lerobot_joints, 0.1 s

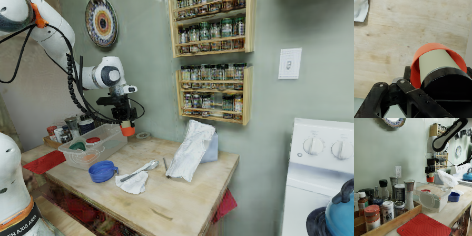R joints 4 6 9 -126 -4 134 7, 536 117 162, 2 -3 -100, -14 99 -3, 73. Camera -55 -611 502, 78 53 -34, 54 -84 -9
{"j1.pos": 3.7, "j2.pos": 6.2, "j3.pos": 9.3, "j4.pos": -126.3, "j5.pos": -4.4, "j6.pos": 134.1, "j7.pos": 7.2, "grip.pos": 83}

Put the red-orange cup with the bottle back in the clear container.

{"j1.pos": 6.6, "j2.pos": 7.1, "j3.pos": 11.7, "j4.pos": -120.1, "j5.pos": -2.5, "j6.pos": 127.8, "j7.pos": 10.9, "grip.pos": 37}
